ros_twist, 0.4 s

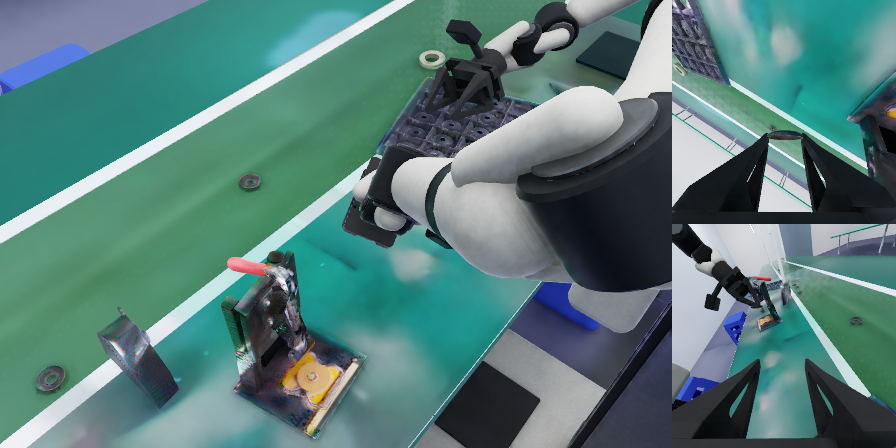R 343 -70 185, 8 96 -27, 94 -16 -30, 55. L 290 194 175, 43 -30 -85, -26 86 -44, 39. Camera -41 650 762, 44 -52 -73, -76 -65 0

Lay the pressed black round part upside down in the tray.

right_twist: {linear: {x: 0.103, y: 0.141, z: 0.062}, angular: {x: 1.19, y: 0.32, z: -0.53}}
right_gripper: {position: 0.056}
left_twist: {linear: {x: 0.205, y: -0.149, z: 0.100}, angular: {x: -0.88, y: 0.44, z: 0.06}}
left_gripper: {position: 0.028}
